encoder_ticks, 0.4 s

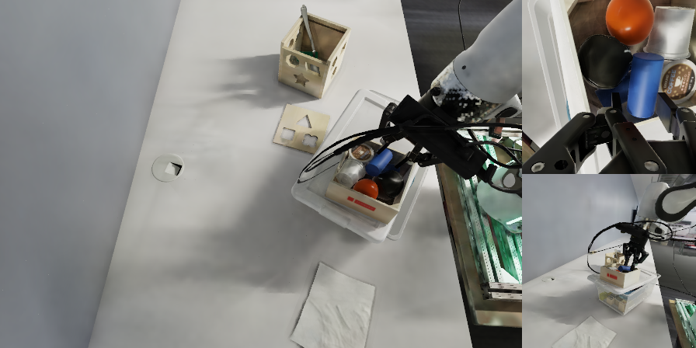R joints -24 -41 30 -156 25 130 113, 393 42 188, 19 0 -98, 80 -57 16, 39. Camera 628 370 723, 2 -45 -89, -100 -7 1
1780,1585,2387,273,2329,3522,3339,39

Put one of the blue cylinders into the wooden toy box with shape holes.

1781,1613,2394,263,2334,3572,3319,40
